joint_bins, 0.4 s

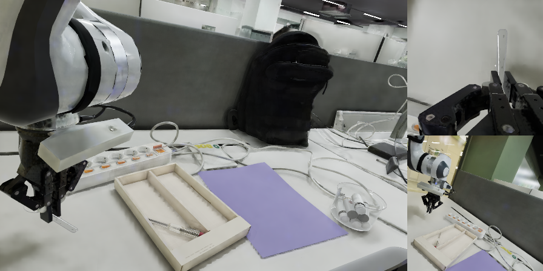R joints 32 34 4 -118 -5 154 0, 478 345 59, 1 1 -100, -62 79 0, 12. Camera 69 318 382, 80 -47 -37, -44 -88 17

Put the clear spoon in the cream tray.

114 124 122 118 135 133 128 1
